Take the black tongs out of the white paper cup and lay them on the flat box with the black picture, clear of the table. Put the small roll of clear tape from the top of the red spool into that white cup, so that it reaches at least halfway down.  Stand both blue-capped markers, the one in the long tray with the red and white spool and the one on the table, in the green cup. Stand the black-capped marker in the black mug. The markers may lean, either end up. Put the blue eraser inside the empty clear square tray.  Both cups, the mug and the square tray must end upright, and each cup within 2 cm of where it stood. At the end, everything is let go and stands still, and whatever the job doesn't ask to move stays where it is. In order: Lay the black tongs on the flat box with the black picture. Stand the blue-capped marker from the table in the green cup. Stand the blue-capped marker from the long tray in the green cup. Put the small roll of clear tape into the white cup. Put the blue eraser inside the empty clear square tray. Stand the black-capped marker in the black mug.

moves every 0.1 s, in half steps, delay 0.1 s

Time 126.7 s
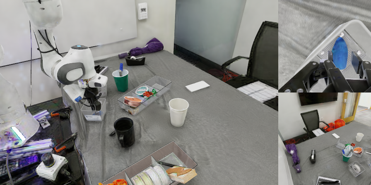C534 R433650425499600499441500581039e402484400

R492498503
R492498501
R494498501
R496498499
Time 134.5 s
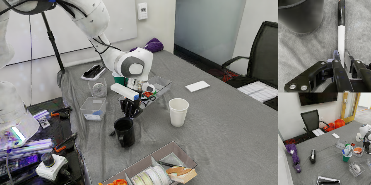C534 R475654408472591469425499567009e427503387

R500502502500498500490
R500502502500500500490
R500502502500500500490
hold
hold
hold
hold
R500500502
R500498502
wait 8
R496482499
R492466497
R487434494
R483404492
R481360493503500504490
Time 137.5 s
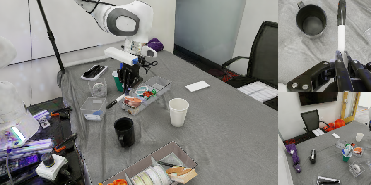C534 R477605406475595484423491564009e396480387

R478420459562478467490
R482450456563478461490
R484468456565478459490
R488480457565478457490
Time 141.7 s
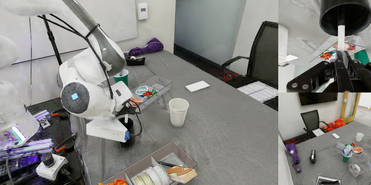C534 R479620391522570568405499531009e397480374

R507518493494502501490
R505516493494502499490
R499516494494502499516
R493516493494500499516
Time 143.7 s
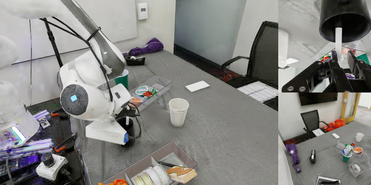C534 R479621389523572566405501532027e395480374

R480374458500500502540
R475354467503500504540
R473364482503500506540
R470386490501500506533
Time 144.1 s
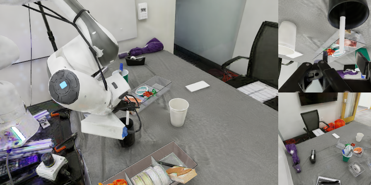C534 R480605383525571566405503532064e387477377

R469426494501500508524
R467460497501500508515
R469482496501500508506
R471492496503498510500
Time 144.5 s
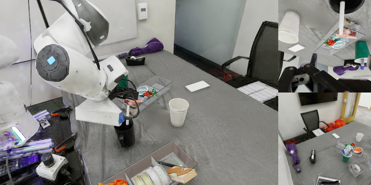C534 R479597383526572565406504533088e379474380

R475492493503498510500
R479490493503498508500
R485490492
R491490495
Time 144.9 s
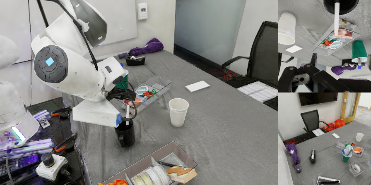C534 R476597383523572566405501532088e378474380

R496492499
R500494502
hold
hold
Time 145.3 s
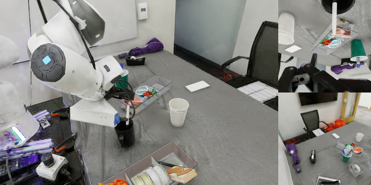C534 R476595382522571566405500532088e377474380

hold
hold
hold
hold
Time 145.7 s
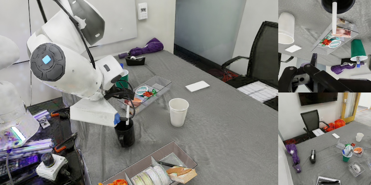C534 R476595382522571566405500532088e377474380

hold
hold
hold
hold
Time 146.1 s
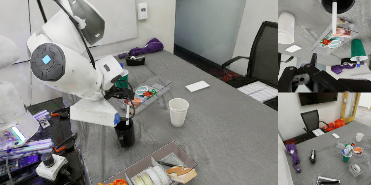C534 R476595382522571566405500532088e377474380

hold
hold
hold
hold
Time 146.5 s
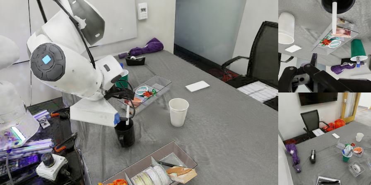C534 R476595382522571566405500532088e377474380

hold
hold
hold
hold
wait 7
done
